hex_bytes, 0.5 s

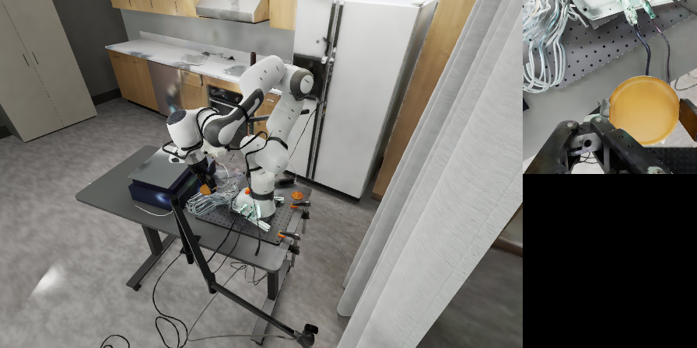R -215 724 842, 17 98 12, 64 -1 -77, 67. Camera 1027, 0 61 79, 100 0 0

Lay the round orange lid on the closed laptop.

7F67D47F380180281FB05
